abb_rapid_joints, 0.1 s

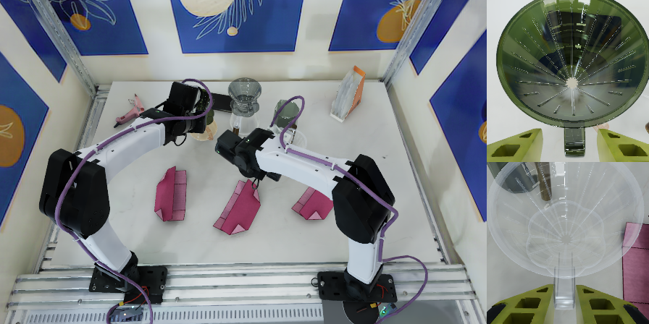R joints 52 110 88 -67 43 83, 317 -92 132, 54 -41 -74, -54 -84 7, 13. L joints -22 99 74 -23 -13 -13, 449 162 153, 69 -4 -72, -6 -100 0, 37. Camera -124 -14 851, 52 2 -86, 3 -100 -1
T_ROB_R: MoveAbsJ [52.1,110.1,88.0,-66.5,42.8,82.7], vmax, fine, tool0;
T_ROB_R: g_MoveTo 13.1;
T_ROB_L: MoveAbsJ [-22.4,98.7,73.7,-22.5,-13.3,-12.6], vmax, fine, tool0;
T_ROB_L: g_MoveTo 36.6;

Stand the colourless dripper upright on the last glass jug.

T_ROB_R: MoveAbsJ [51.8,106.9,88.7,-66.0,44.4,81.9], vmax, fine, tool0;
T_ROB_R: g_MoveTo 0.0;
T_ROB_L: g_MoveTo 36.9;
